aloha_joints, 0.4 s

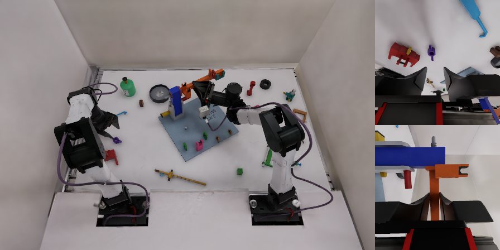R joints 24 117 66 51 -49 -91, 464 14 196, 30 95 0, 0 0 100, 24. L joints 20 103 78 -63 2 -46, 303 380 84, 5 -2 -100, 91 -42 5, 50. Camera -169 41 950, 50 1 -87, -1 -100 -1
[0.342, 1.793, 1.368, -1.105, 0.034, -0.796, 0.53, 0.414, 2.042, 1.145, 0.891, -0.848, -1.589, 0.25]

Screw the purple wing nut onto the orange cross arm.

[0.348, 1.812, 1.343, -1.103, 0.012, -0.813, 0.54, 0.427, 2.044, 1.150, 0.888, -0.869, -1.589, 0.00]
